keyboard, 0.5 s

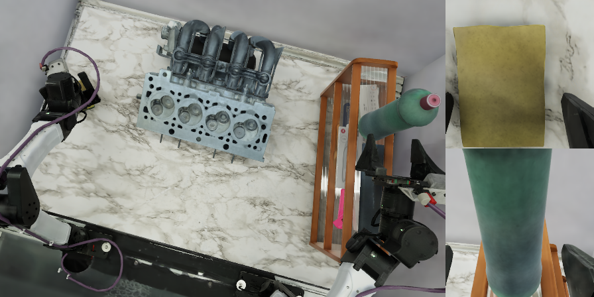R 351 664 103, 10 -15 98, 99 1 -10, 87. L -469 1031 313, -27 72 64, 92 1 38, 87. Camera 1072, 0 99 14, 100 0 0

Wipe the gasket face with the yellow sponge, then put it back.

R> a1 r4 s15
